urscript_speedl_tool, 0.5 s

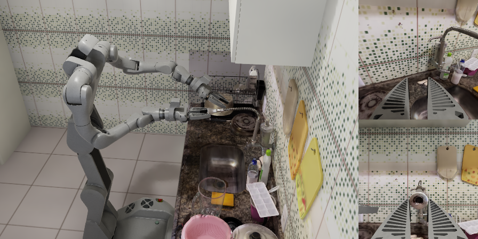R 159 1063 1617, 99 -9 -9, -9 0 -100, 43. L 273 1114 1792, 82 42 -38, -41 -1 -91, 46. Camera 1431, 0 56 83, 100 0 0

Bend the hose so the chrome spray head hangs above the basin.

speedl(in_tool([-0.027, 0.000, 0.003, 0.01, 0.04, -0.01]), a=5) # right
rq_move(184) # right
speedl(in_tool([0.000, 0.000, 0.000, 0.00, 0.00, 0.00]), a=5) # left
rq_move(154) # left
